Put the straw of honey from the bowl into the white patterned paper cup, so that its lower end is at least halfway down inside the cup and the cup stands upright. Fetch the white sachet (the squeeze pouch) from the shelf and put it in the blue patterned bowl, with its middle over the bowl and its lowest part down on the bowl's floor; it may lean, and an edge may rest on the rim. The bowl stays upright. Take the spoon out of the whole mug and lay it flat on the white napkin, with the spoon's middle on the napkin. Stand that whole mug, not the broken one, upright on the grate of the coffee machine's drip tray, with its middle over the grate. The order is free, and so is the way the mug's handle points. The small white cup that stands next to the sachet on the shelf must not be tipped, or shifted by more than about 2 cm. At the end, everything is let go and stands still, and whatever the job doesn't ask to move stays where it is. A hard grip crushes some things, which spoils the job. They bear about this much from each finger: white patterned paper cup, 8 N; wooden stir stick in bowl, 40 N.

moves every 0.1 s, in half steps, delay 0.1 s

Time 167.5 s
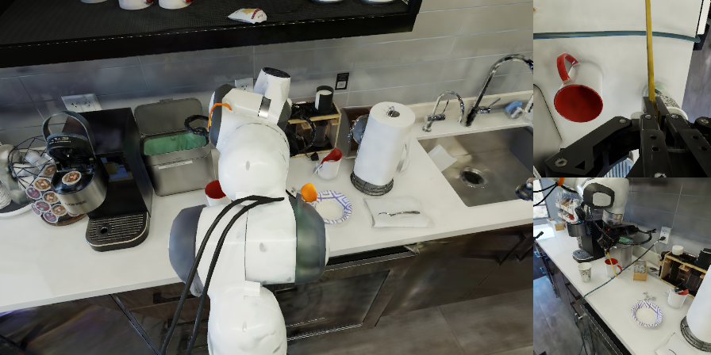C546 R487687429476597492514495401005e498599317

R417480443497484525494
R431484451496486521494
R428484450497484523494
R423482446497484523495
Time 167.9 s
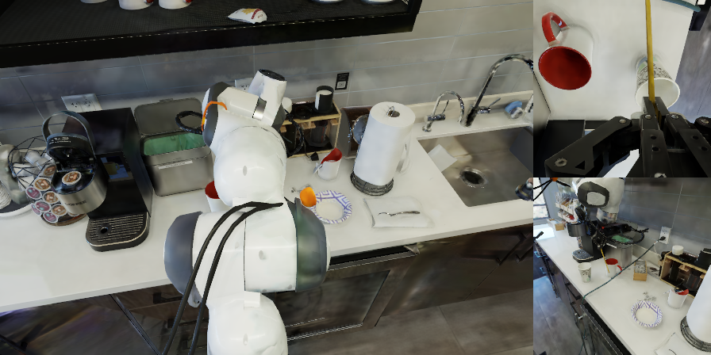C546 R477685424467594490519496402005e497598314

R418482444497484525494
R429486452498486520494
R435486455498486520494
R445488459499488517494
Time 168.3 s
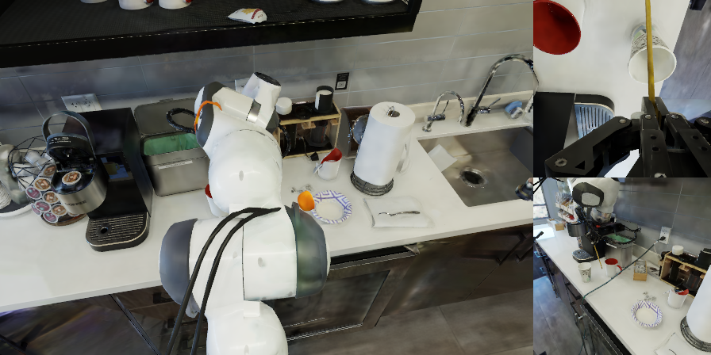C546 R467682419459590487525497403005e497597310

R449490461499488517494
R455490464499488514494
R462492467498490513494
R466492471497490511494
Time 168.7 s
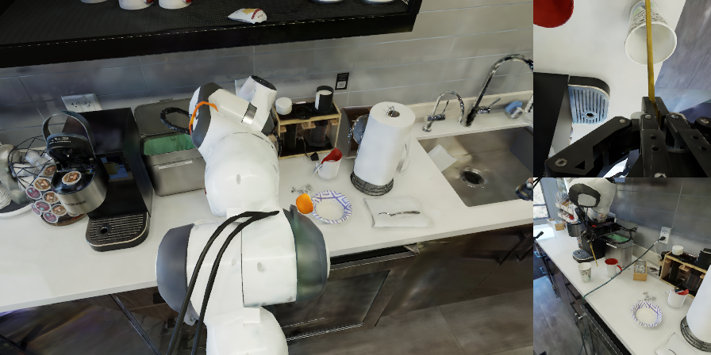C546 R460681415454588485528499404005e497596308

R470492474499492510494
R473494474499492510494
R474494476499492510495
R474494476499492510494
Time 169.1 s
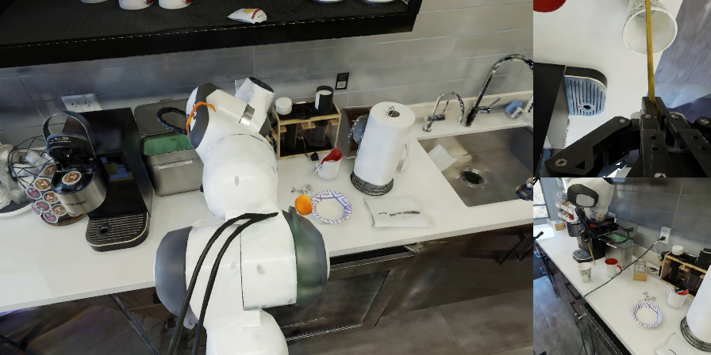C546 R457680414452586484529499404005e496596308

R478494478498492508494
R481496481500492507494
R485496483499494505494
R489496486499494505494
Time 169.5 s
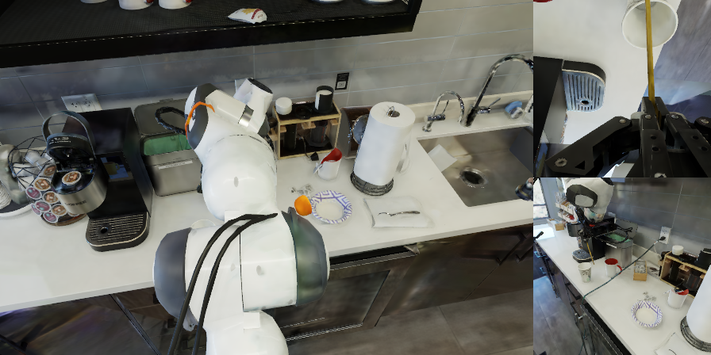C546 R455680413450585484530499405005e496596307

R489496486500494504494
R489496486500494504494
R493498488500496504495
R495498491
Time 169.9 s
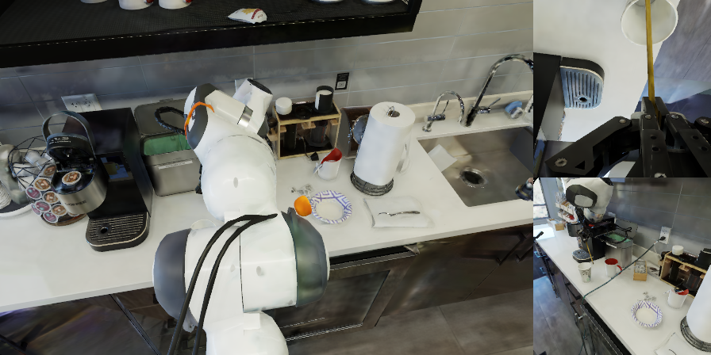C546 R454680412449585483532500405005e496596307

R500500496
hold
hold
hold
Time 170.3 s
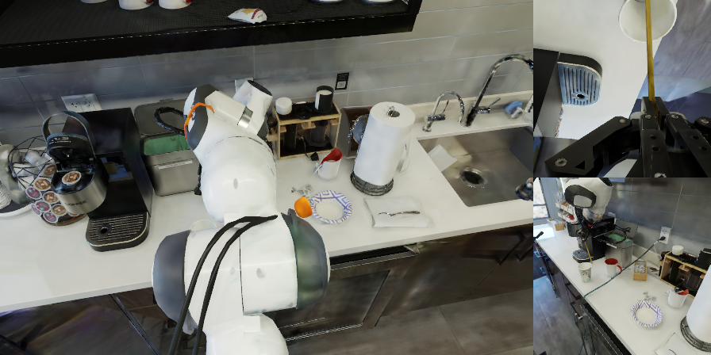C546 R454680410449584482533500406005e496595306

hold
R476502487498500504494
R449502473496500509494
R427504460494500513494
R418516453495500515494
R418528453497500514494
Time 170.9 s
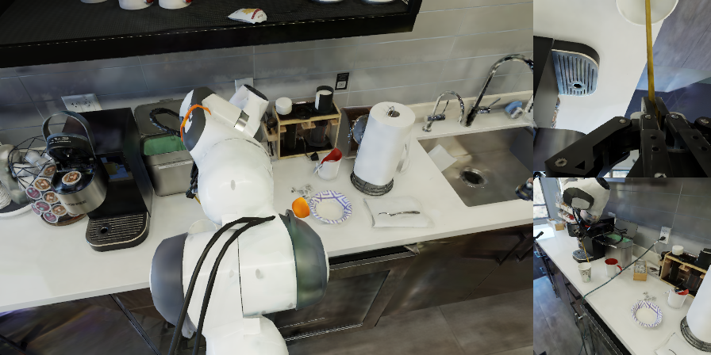C546 R447680407444580480533499406005e496595305

R437530465499502510494
R467554485
R495572499
R511590510
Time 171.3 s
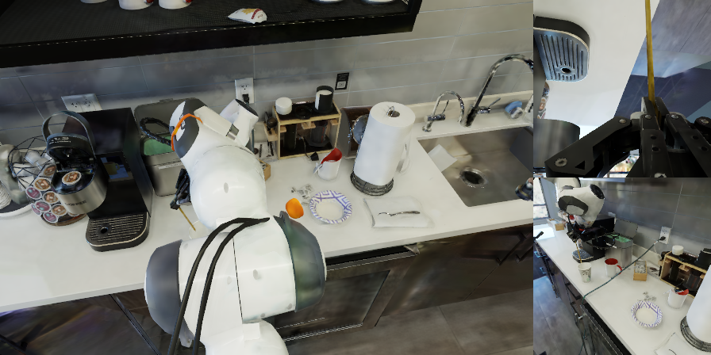C546 R438684400440576477534498406005e495595304

R516600516
R520600521
R519592524
R517580525
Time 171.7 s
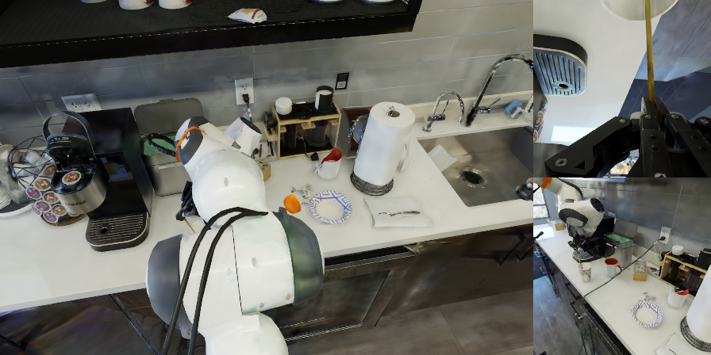C546 R440696400439576478534499406005e495596307

R514566524
R512554523
R511546522
R508538521
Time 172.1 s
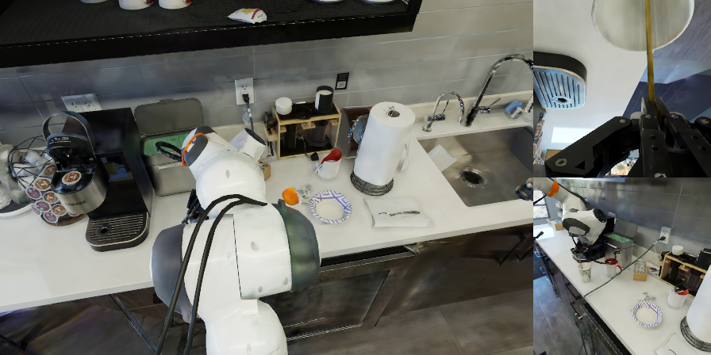C546 R442705401439576477533499406005e494597311

R507534519
R507532519
R507532519
R509534518
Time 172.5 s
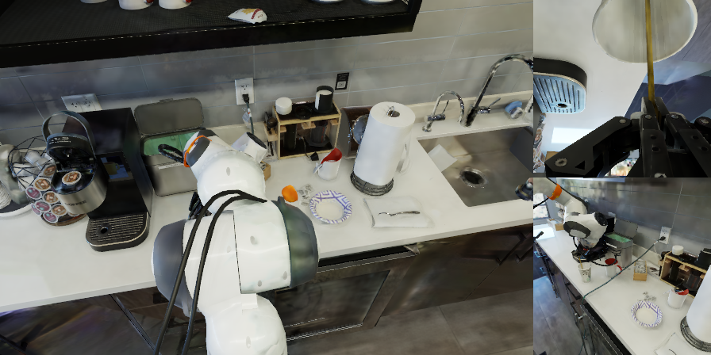C546 R443708401439576478533499406005e494598313

R508530516
R506526517502502499525
R505520516503502498525
R503516517503502498523
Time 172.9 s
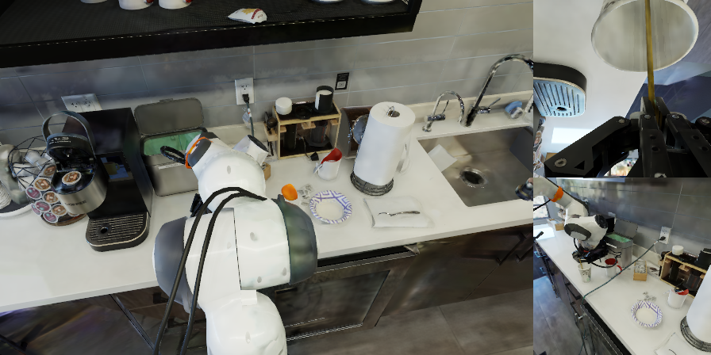C546 R443710401439576477533499406011e494598314

R503514517503502498514
R503514517503502498505
R502512515
R500510512
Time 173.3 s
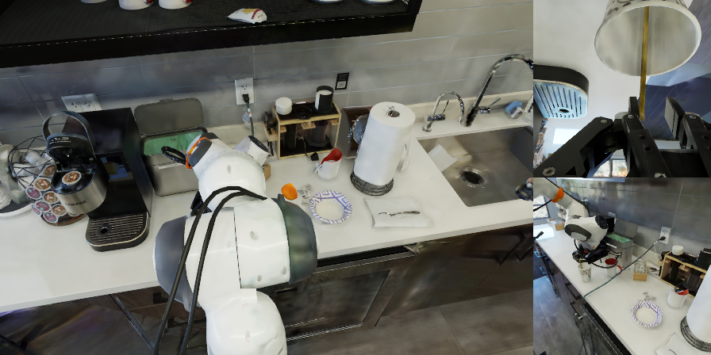C546 R444711402439576479533500406030e494598315

R498506508
R496500505
R496498505
R498496504
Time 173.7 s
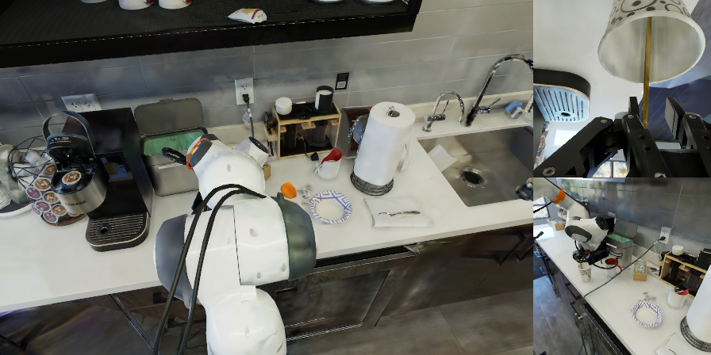C546 R444713403439577479533500405030e494599316

hold
hold
hold
hold
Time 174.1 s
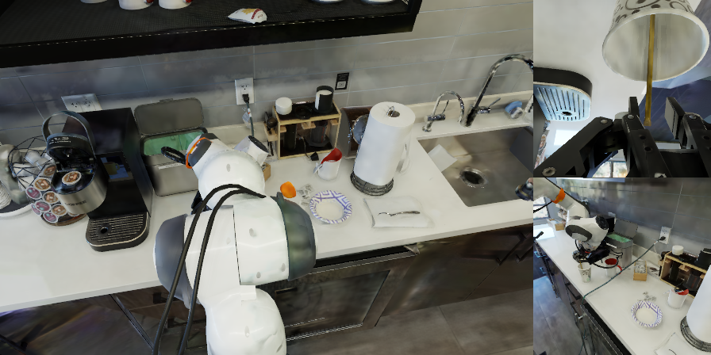C546 R444712404439577479533500405030e494599316

hold
R516462504
R532424511
R542420535500502496500
R550430552499506491500
R548454553497506488500
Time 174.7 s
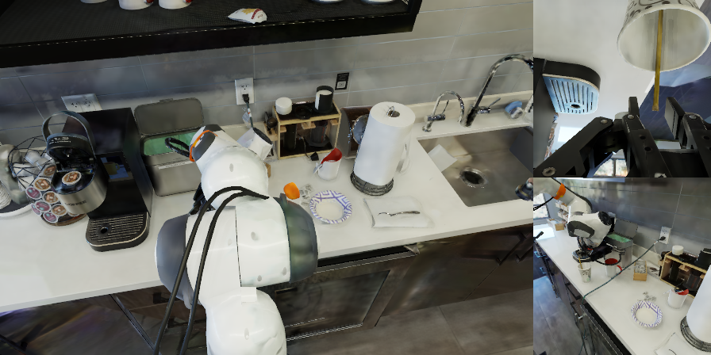C546 R446706409438577482531503405030e495598315

R543488556495508484500
R539514565494508483500
R537530569494508483500
R535546577495508484505
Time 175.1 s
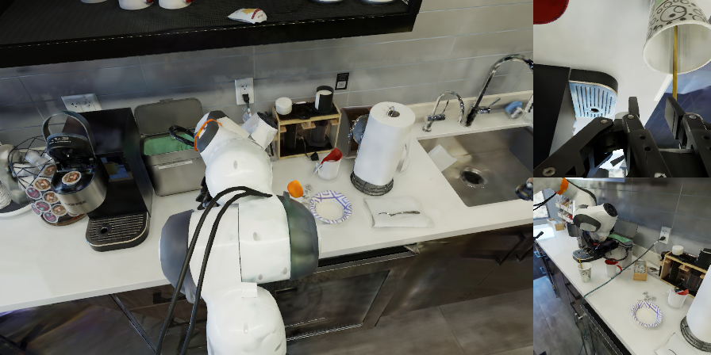C546 R451702418441580486527503404030e495600318

R535554582497510483505
R535554577497510483500
R528542558498508485500
R525534550499506487500
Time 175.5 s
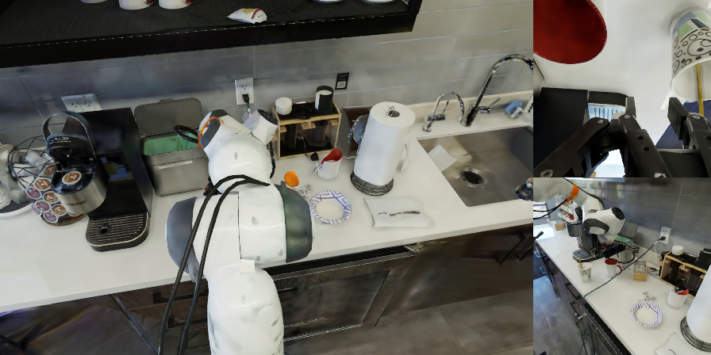C546 R454709428445582488523501403035e494604327

R523528542500506488500
R523522538500506488500
R522520533498506489500
R521518527498506489500
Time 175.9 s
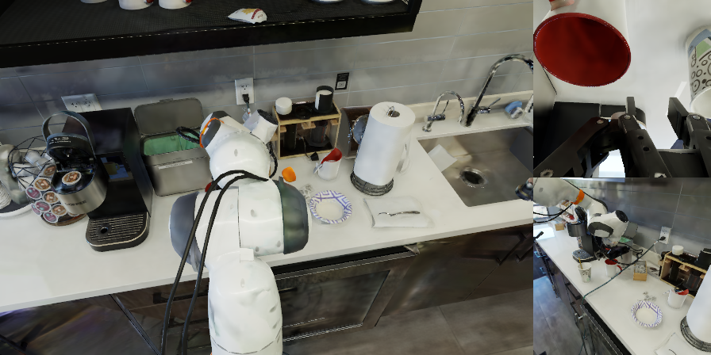C546 R456713434447584490521501402035e494607332

R520516525498504489500
R520516521499504491500
R519514519499504491500
R519514519499504491500
